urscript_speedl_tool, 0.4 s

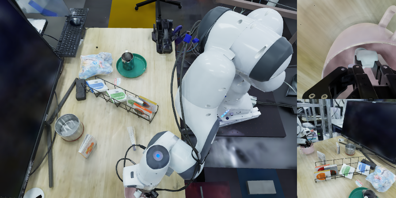R -33 916 87, -17 97 -16, 75 2 -66, 23. Camera 972, 0 87 50, 100 0 0

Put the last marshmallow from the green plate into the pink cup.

speedl(in_tool([0.001, 0.000, 0.000, -0.01, 0.00, 0.00]), a=5)
rq_move(188)
